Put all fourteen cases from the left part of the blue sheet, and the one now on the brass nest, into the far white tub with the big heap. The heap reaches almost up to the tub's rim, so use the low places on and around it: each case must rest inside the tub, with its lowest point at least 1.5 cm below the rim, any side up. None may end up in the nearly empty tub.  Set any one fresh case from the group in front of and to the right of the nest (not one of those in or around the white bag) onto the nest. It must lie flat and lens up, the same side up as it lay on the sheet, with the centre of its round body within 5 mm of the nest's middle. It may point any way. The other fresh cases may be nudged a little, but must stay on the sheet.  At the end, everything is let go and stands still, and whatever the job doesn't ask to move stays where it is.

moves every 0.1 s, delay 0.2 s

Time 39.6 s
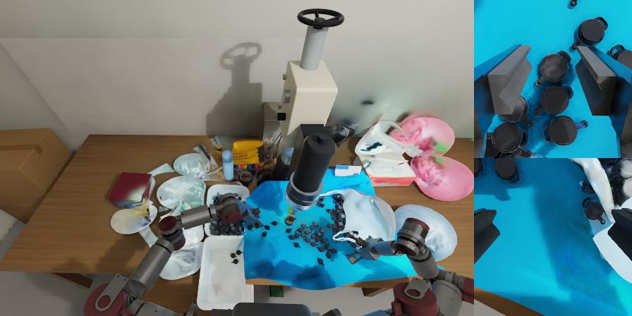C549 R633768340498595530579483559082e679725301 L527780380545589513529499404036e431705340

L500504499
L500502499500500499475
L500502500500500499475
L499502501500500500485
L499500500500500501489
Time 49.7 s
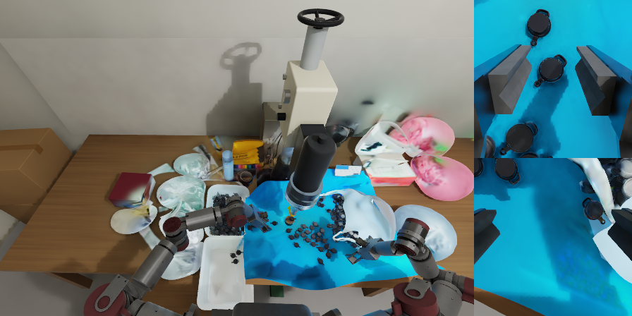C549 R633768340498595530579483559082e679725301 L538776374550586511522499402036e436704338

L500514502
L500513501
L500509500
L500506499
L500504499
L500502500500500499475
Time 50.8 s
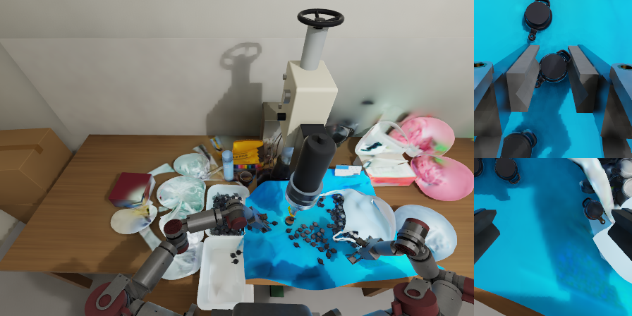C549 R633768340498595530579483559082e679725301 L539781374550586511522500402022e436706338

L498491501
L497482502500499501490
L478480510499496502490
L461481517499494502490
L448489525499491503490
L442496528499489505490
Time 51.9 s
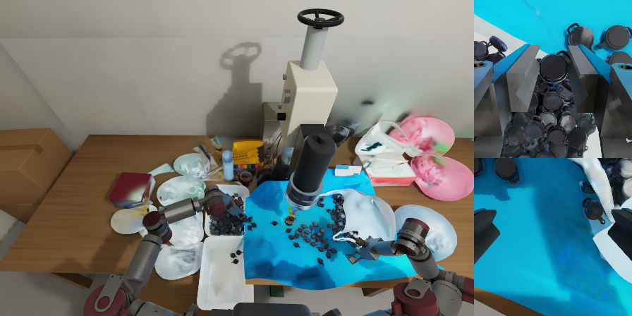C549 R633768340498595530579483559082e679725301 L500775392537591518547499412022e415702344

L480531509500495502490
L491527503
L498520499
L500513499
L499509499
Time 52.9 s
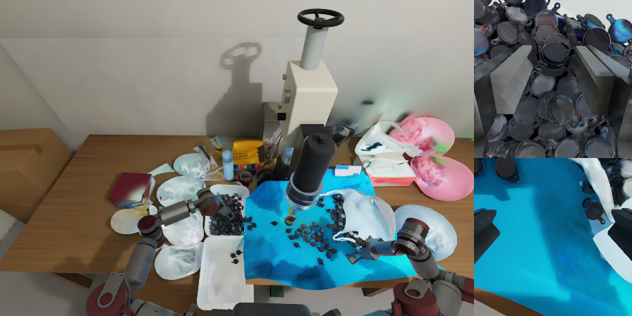C549 R633768340498595530579483559082e679725301 L489789397531593520554500416036e409708343

hold
hold
L500484500501499499500
L501468500
L515456499502500498500
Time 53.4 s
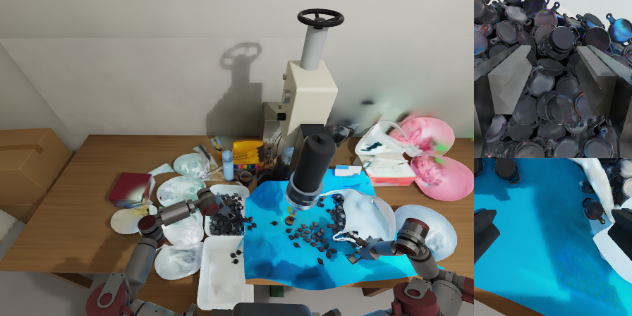C549 R633768340498595530579483559082e679725301 L490788396532593520554499416036e410706343

L529450495503499496500
L549466489505499495500
L562484485505499494500
L567495482505499494500
L567499482505499494500
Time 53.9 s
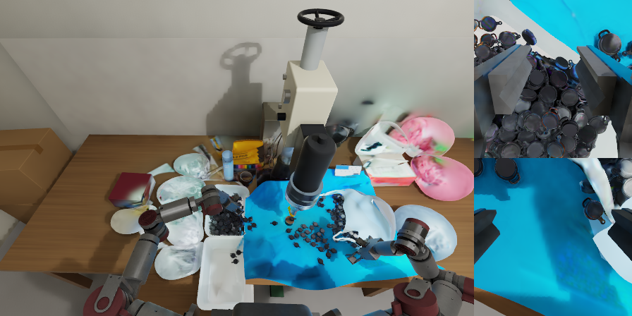C549 R633768340498595530579483559082e679725301 L507769393538589526558500418036e417700343

L568500480504500495500
L568501480504500496500
L559507482503500497500
L549511484502500498500
L529515490
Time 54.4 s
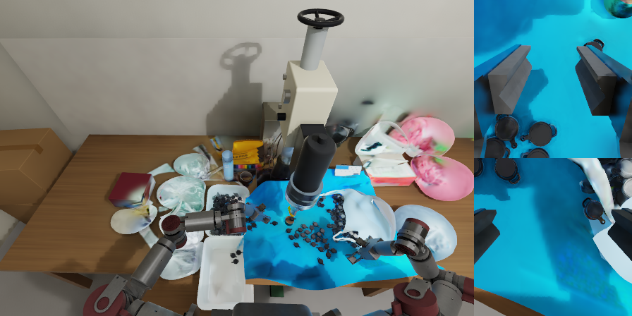C549 R633768340498595530579483559082e679725301 L541770384545583534560500420036e437702338

L512518493
L503511498
L500504500
hold
hold
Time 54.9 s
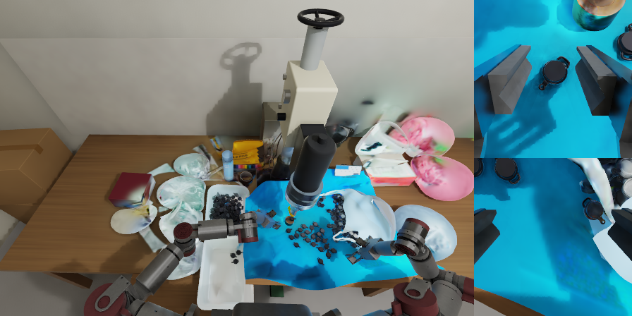C549 R633768340498595530579483559082e679725301 L548776381545582534560500420036e447705333

hold
L500507499
L500514498
L500513498
L500509499
L500506500
L500504500e498496502
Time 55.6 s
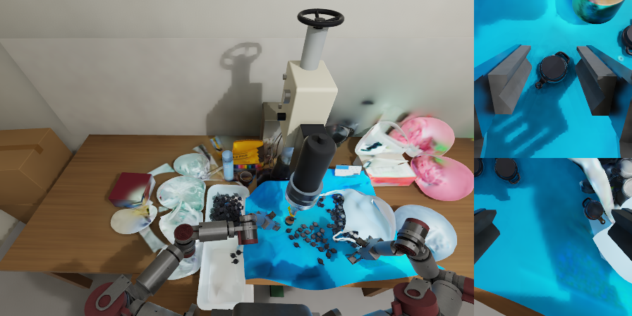C549 R633768340498595530579483559082e679725301 L548781381545582535560500420036e446706332

L500502500500500499475e497494503
L500500501500501499475
L499500501500500500485
L499500500500500500489
L500500500500500500489
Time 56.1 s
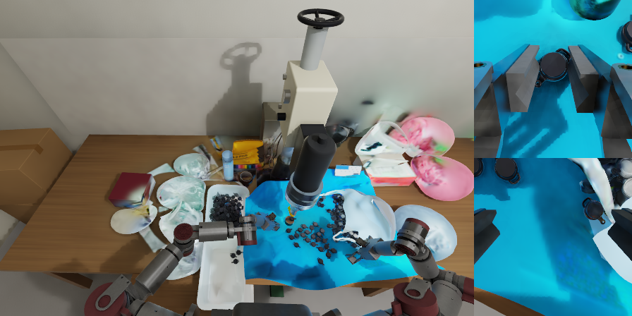C549 R633768340498595530579483559082e679725301 L549782380546582534560499420023e446705333

L500500500500500500489
L498490501
L495480502
L474479514499498501490
L454483524498497502490
L442491531498496503490
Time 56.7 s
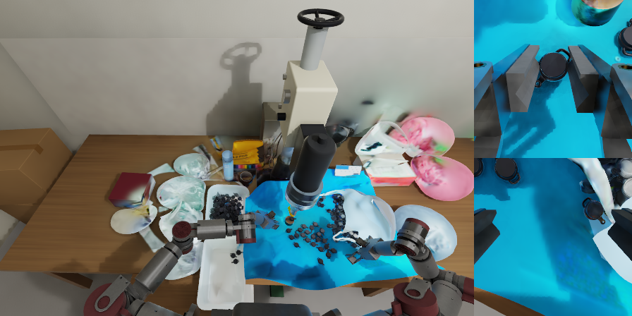C549 R633768340498595530579483559082e679725301 L545776381546582533560499420023e441703336

L438497533497496503490
L436500533497495503490
L436500532497494504490
L440511530497495504490
L445522528497496502490
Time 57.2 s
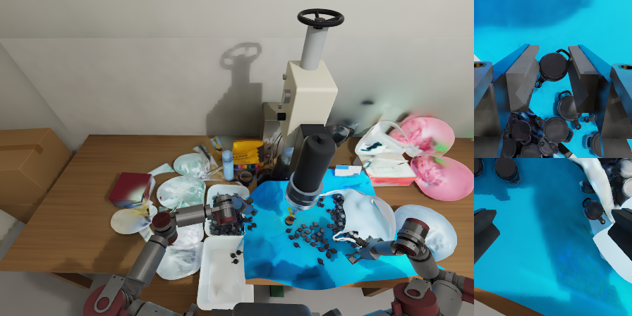C549 R633768340498595530579483559082e679725301 L513774398538587532565500424023e424701342

L463535518497496502490
L481543508498497502490
L494535501
L498525499
L500515499
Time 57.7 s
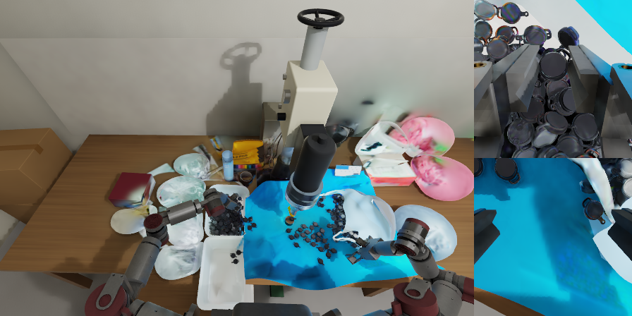C549 R633768340498595530579483559082e679725301 L496790408532589531569500428023e416706343

L500510499
L500505499500500500515
L501502499500500500515
L501501500500500500511
L500501499
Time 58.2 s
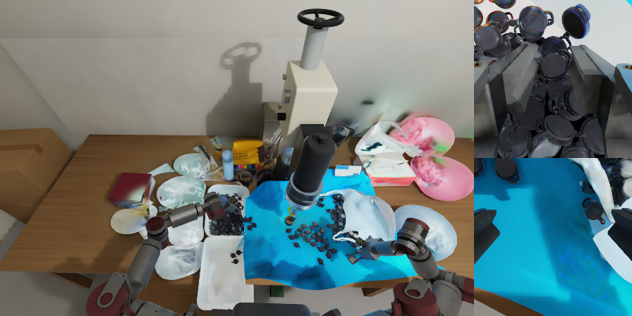C549 R633768340498595530579483559082e679725301 L496794408533589531569500428035e417709342

hold
hold
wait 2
L500486500500502499500
L500473500500504499500
L503457499501512498500
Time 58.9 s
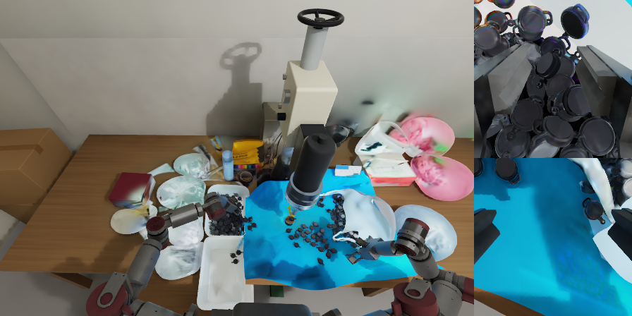C549 R633768340498595530579483559082e679725301 L497793407533589531568500426036e416708342

L507448494502519496500
L514455486501521495500
L520466478501522495500
L526479470501522495500
L529490467501523495500
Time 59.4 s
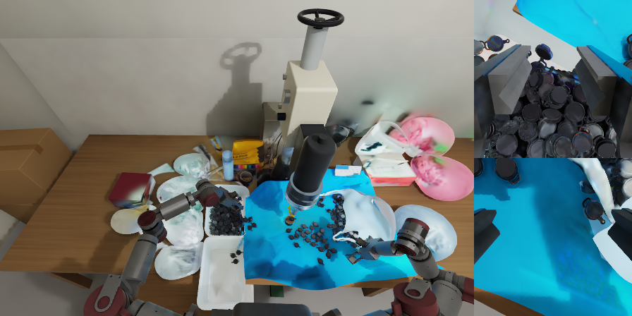C549 R633768340498595530579483559082e679725301 L502772401547586518538499408036e412701344

L533498462501523495500
L536502458501522495500
L530508464500516497500
L524513472499510498500
L514515484500505499500
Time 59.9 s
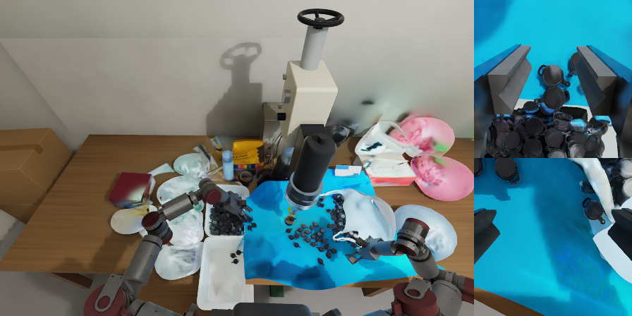C549 R633768340498595530579483559082e679725301 L519771380558582498497500400036e416704343

L505516493
L501510498
L500503499
hold
hold
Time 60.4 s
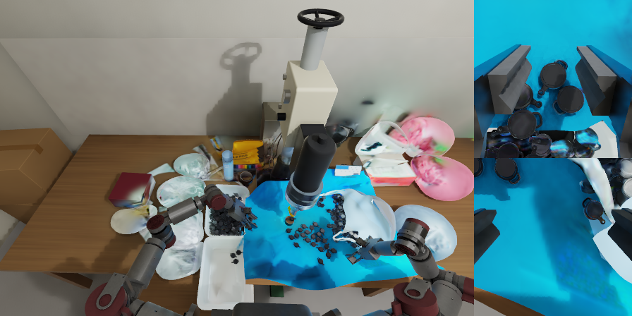C549 R633768340498595530579483559082e679725301 L521776377558581496494499400036e419707342

hold
L500507500
L500514501
L500513500
L500510499
L500506499
L500504499
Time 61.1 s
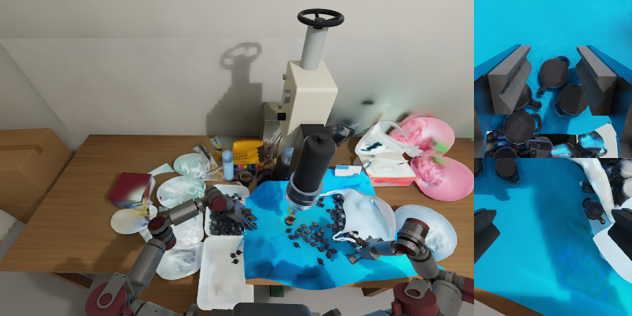C549 R633768340498595530579483559082e679725301 L522780377558581496494500400036e419709342

L500502500500500500475
L500502500500500500475
L500501500500500500485
L500500499500500500488
L500500499500500500488
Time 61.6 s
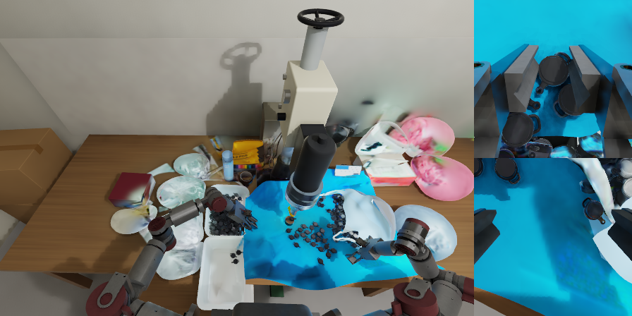C549 R633768340498595530579483559082e679725301 L522781377559581496494500400024e419709341

L499501500500500500488
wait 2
L498490500499498500490
L496481500499497501490
L479480502500487502490
L463482503499478502490
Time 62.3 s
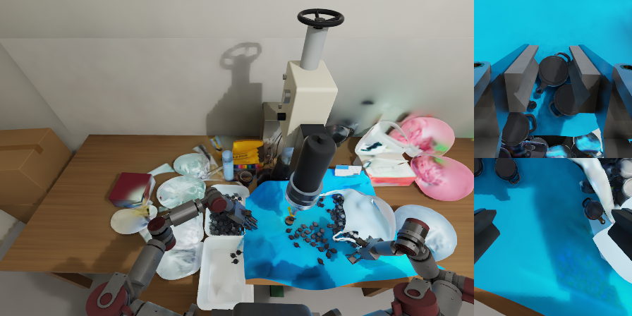C549 R633768340498595530579483559082e679725301 L520777376558582499501497400024e413708342

L455491506500476503490
L458497505500475503490
L463499503500476503490
L464500503499475504490
L466500502499475504490
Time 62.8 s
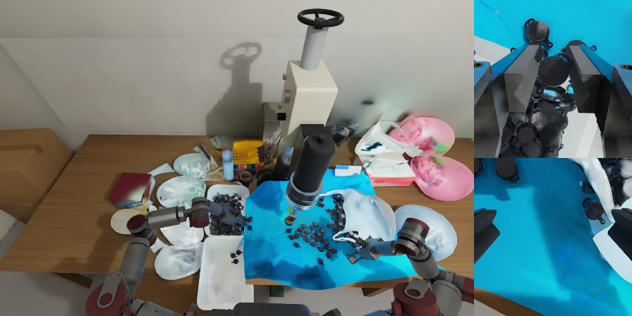C549 R633768340498595530579483559082e679725301 L502773378550584520544495410024e399707342

L467500502499475503490e496507497
L467500501499476503490e499507498
L467501500498475503490
L465505501498475504490
L465508500499476504490
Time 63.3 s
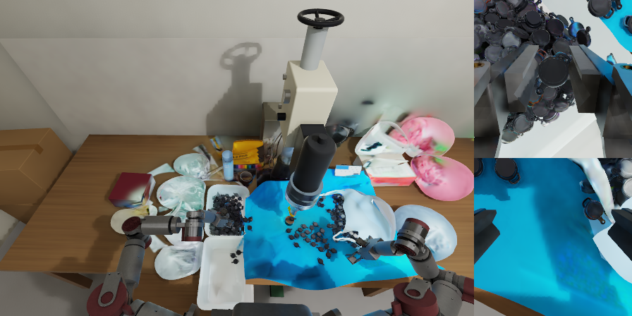C549 R633768340498595530579483559082e679725301 L483774380529588537583496444024e395709341

L470518499499478503490
L476528499499481502490
L487526498499490501490
L497521498
L500514499
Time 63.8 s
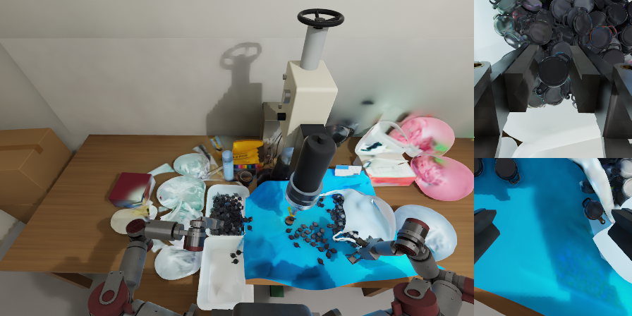C549 R633768340498595530579483559082e679725301 L469783380510590543597500477024e397712340

L500509499
L500504500500500500514
L500502500500500500514
L500500500500500500510
hold
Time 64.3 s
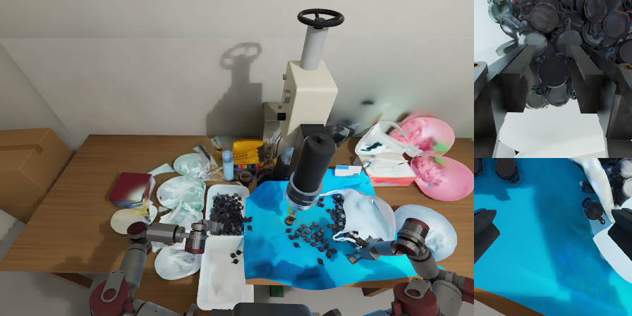C549 R633768340498595530579483559082e679725301 L469788380510590543597500477035e397715339

hold
hold
L501485500
L501470500
L517459499499498500500
L532455498498498500500
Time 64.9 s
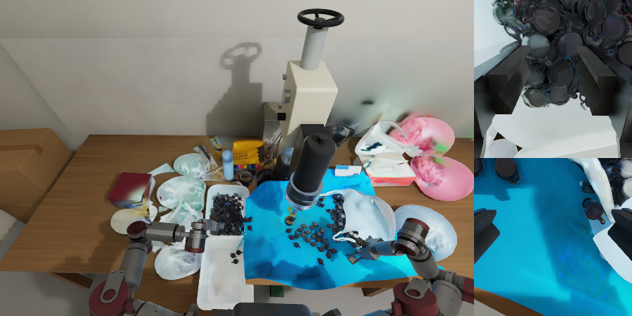C549 R633768340498595530579483559082e679725301 L469782380510590543597500478036e401712340

L552468496498499500500
L564484495498498500500
L569494492498499500500
L570498491498499500500
L559505491498499500500
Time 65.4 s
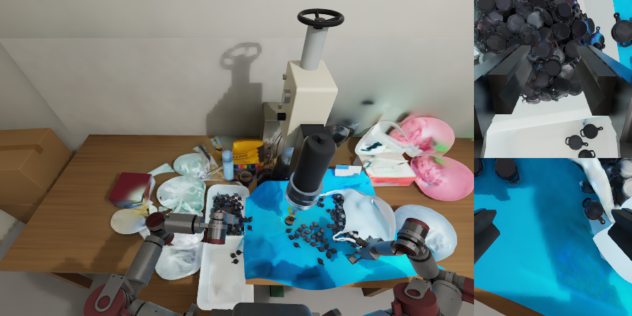C549 R633768340498595530579483559082e679725301 L494770378507592539599500483036e424702341

L548510492
L527514495
L511516496
L502511498
L500503500
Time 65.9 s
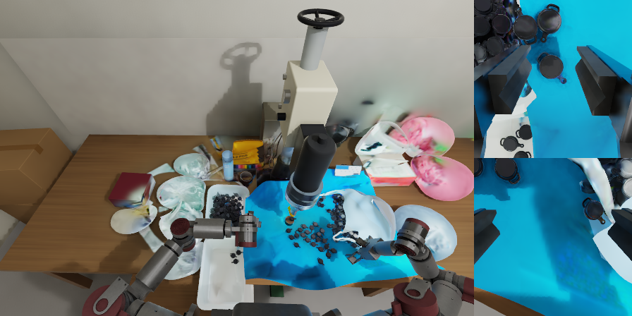C549 R633768340498595530579483559082e679725301 L513775375506593537599500484036e445699335

hold
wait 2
L500507499
L500514498
L500513499
L500509500
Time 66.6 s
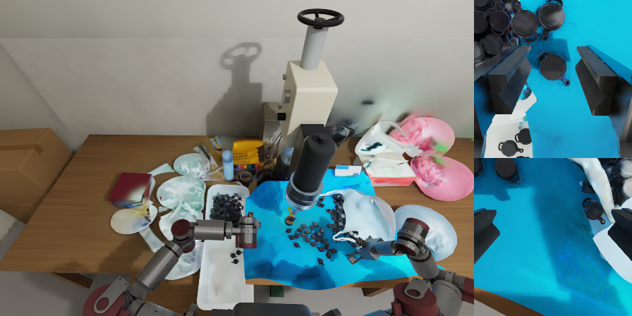C549 R633768340498595530579483559082e679725301 L514779375506593537599500484036e445701334

L500505500e502496500
L500504500e502494500
L499501501500499501475
L499500500500499501475
L500500500500500500485
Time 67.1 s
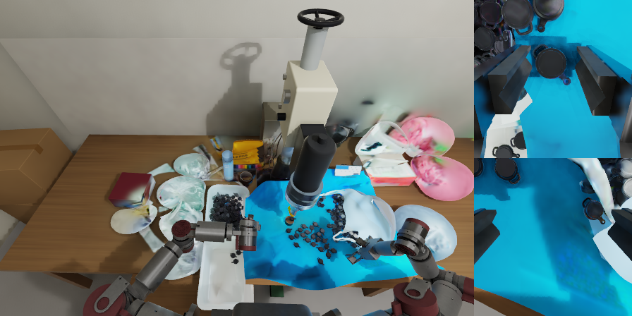C549 R633768340498595530579483559082e679725301 L514782375506593537599500484027e445702334

L501500500500500500489
L500500501500500500489
L500500500500500500489
L498490502
L496480503
L477479517500498500490
L458482530500497500490
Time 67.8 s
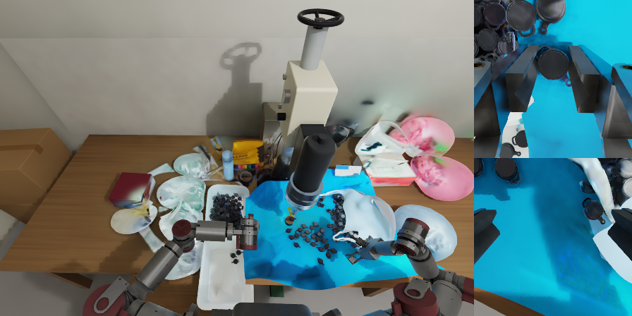C549 R633768340498595530579483559082e679725301 L513778375506593537599500484023e443700336

L446490539500495500490
L442497541500494500490
L441504541500494500490
L441508541500494499490
L455521530500495500490
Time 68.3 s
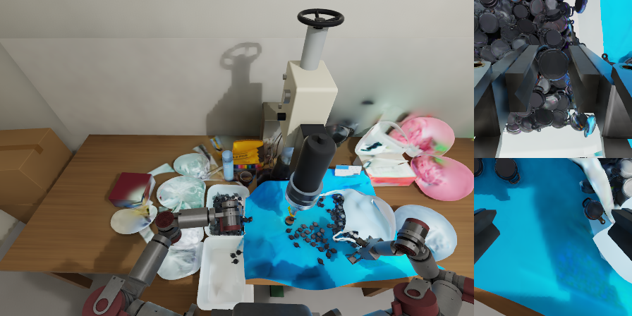C549 R633768340498595530579483559082e679725301 L485774396502593537600501492023e425700342

L469532520500496500490
L485530509
L494523502
L499515500
L500511499
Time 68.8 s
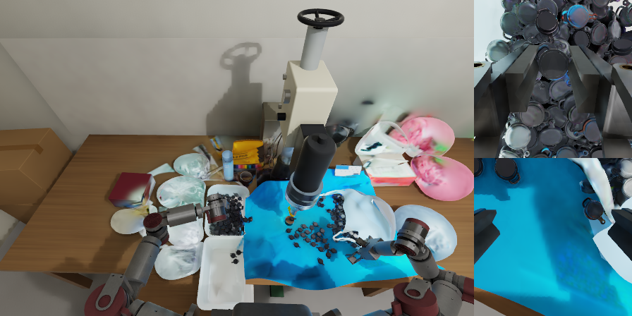C549 R633768340498595530579483559082e679725301 L474786404502593537600500496023e416705343

L500506500500500500514
L499502500500500500514
L500500500500500500511
hold
hold
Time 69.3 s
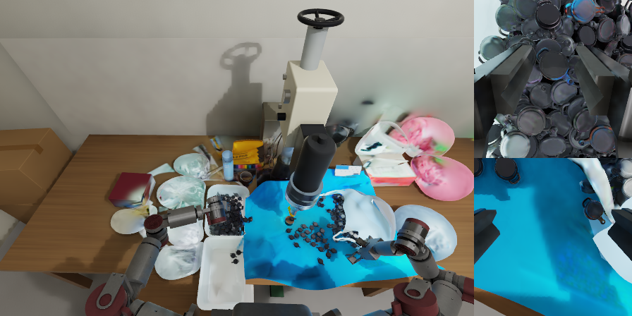C549 R633768340498595530579483559082e679725301 L474789404501593537600500496036e415706343

hold
L500485500500503500500
L500470500500506500500
L512459497501514500500
L523455493501523500500
L532468489500525499500
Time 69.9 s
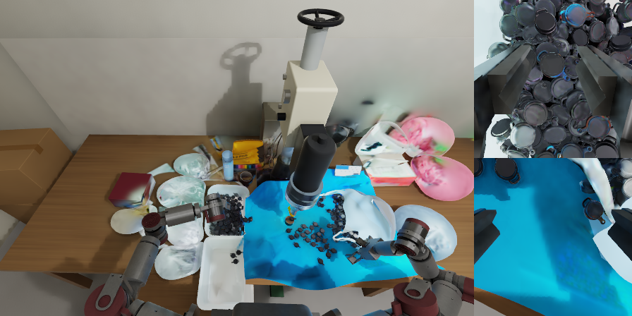C549 R633768340498595530579483559082e679725301 L476779402505593537599501484036e415702344

L538482487500525499500
L541493485500526500500
L542497484500525500500
L545500482499525499500
L548501481499526499500
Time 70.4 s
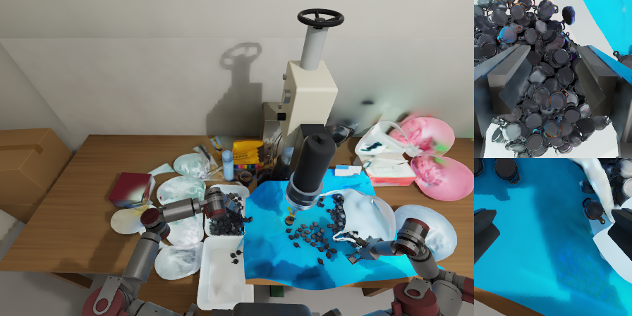C549 R633768340498595530579483559082e679725301 L495770395522593530578501438036e418697344

L545507482500519499500
L541511483500513499500
L524515489500508500500
L510517495
L502511498
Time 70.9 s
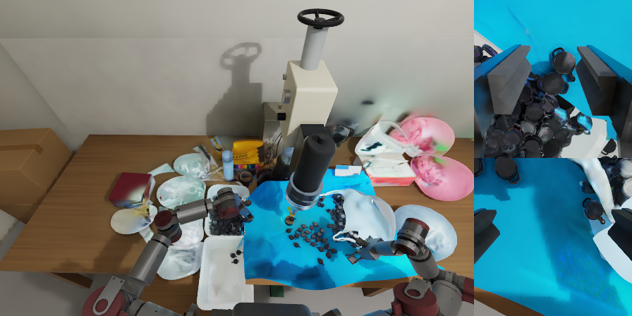C549 R633768340498595530579483559082e679725301 L516773386532593520554500416036e429697342

L501503499
hold
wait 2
L500507500
L500514500
L500513499
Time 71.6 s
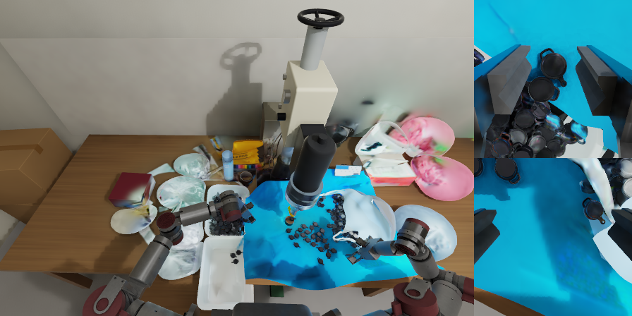C549 R633768340498595530579483559082e679725301 L516778386532593520554500416036e431700341

L500510499
L500506500
L500504500
L500502500500500500475
L500501500500500500475
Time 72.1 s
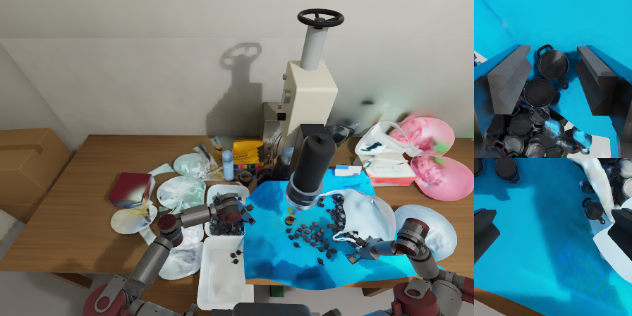C549 R633768340498595530579483559082e679725301 L516782386531593520554500416032e431702341

L500501500500499500485
L500501500500500500488
L500500500500500500488
L500500499499500500488
hold
